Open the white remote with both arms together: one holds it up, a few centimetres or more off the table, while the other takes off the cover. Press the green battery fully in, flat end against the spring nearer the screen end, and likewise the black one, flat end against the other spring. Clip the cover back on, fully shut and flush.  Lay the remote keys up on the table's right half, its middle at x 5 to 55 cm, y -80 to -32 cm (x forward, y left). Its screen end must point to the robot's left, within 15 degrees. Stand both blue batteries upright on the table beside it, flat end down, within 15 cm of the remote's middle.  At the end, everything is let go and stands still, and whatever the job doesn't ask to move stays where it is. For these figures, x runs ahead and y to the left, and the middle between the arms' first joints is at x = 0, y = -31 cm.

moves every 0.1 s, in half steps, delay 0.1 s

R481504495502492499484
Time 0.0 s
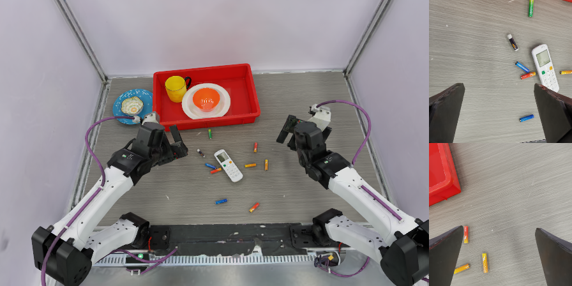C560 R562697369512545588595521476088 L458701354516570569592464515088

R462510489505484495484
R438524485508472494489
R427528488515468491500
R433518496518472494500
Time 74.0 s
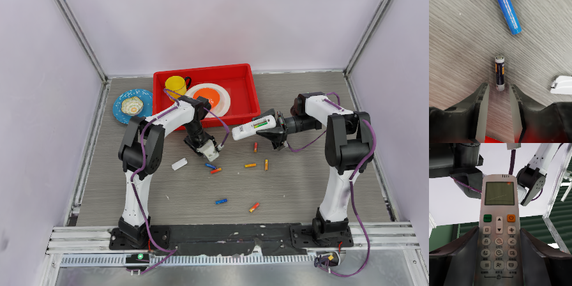C560 R525686367402510485515499401047 L476737373521594475424500435027

L499518498505500505500
L497522495502500507500
L496526491501500506500
L496528493501502506500
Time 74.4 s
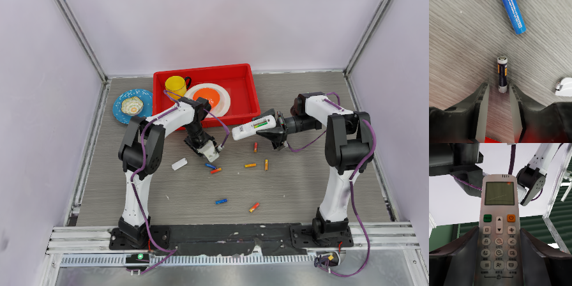C560 R525686367402510485515499401047 L476738374522595477424502435027

L496526491501502506500
L495526488501502506500
L495526488500500508500
L495526488500500508500
L495518488500502508472
L495512488500502508472
L496512491501502506483
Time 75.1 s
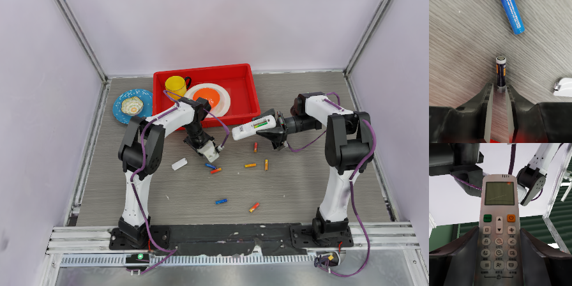C560 R525686367402510485515499401047 L476738374521595477424501434013

L498512493501502504491
L499512496503502505491
L499512494503502505491
L499512494
L499512494
L499512494
L499512494
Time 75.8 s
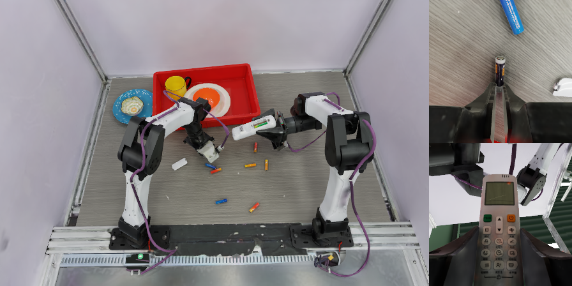C560 R525686367402510485515499401047 L476738374521595477424501435009

L499512494
L498512493
L498502491
L498492491
L498484493
L499474496
L488452491498494508491
L477432486496488509491
L460412480492474515491
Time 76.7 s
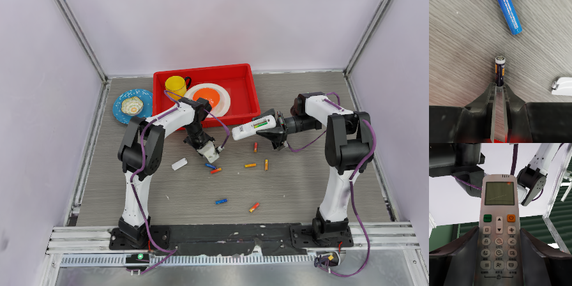C560 R525686367402510485515499401047 L475737373520595477424500435009

L445400472491464518491
L453418474492468517491
L448424469491462518491
L445428466490456522491
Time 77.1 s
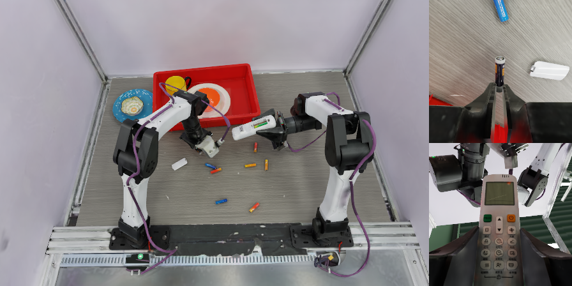C560 R525686367402510485515499401047 L472727371518596477432495427009

L445422462492450525491
L447412464494446523491
L453408464499444522491
L458410461499442522491
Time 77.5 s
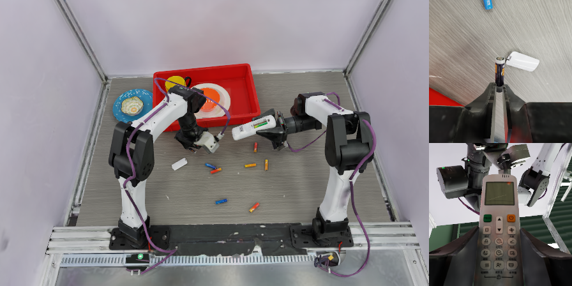C560 R525686367402510485515499401047 L467719367514596477449487415009

R474508496500492500490 L467414459501440523491
R449518490500484500490 L473416458501440521491
R424526483500476500490 L482424463504444517491
R410532482502474500490 L490430465505450514491
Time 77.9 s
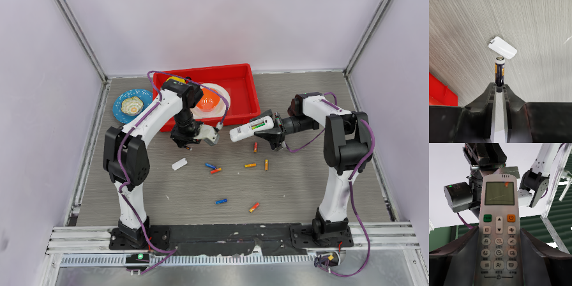C560 R521686365402510480520499402047 L463709363512598481474485405009

R410538488502476500490 L498434467507456512491
R438528501504484501490 L496448472506468510491
R441528498504486501490 L501450478506468508491
R436528493501484502490 L505450481509468504491
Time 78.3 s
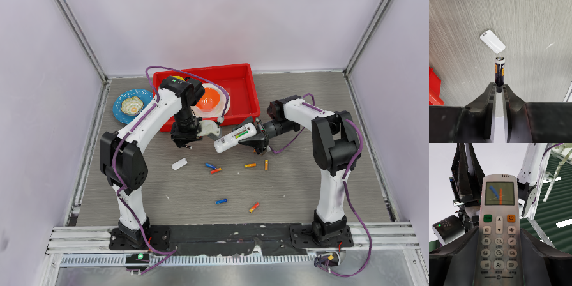C560 R509690360406510467533498406047 L464702360511598486493486401009

R422528483503480503490 L511446482514464503491
R434524484501482502490 L508452483512472503491
R438524477501482502490 L513448482512470501491
R443520472503484505490 L517446481513466499491
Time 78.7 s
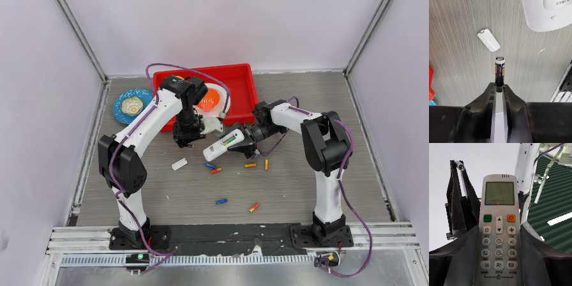C560 R499693354410511457543497410047 L466698358511599491506490401009

R441518463505482505490 L519444480515464497491
R453516472505486505490 L532434471518458494491
R471512485503492505490 L540426464519452490491
R491512504 L553422461520448486491
